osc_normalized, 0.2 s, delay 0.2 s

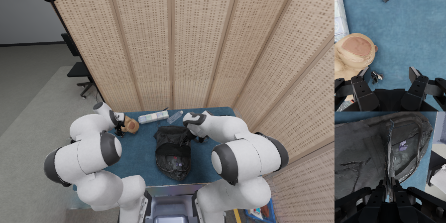R 343 -86 153, -24 52 -82, -91 17 37, 6. L 450 378 191, 9 -16 -98, -99 -9 -8, 68. Camera -114 -11 1091, 64 3 -77, 1 -100 -3

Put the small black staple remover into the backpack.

[0.000, 0.000, 0.000, 0.000, 0.000, 0.000, 1.00, 0.039, 0.206, -0.099, -0.106, -0.012, 0.317, -0.60]
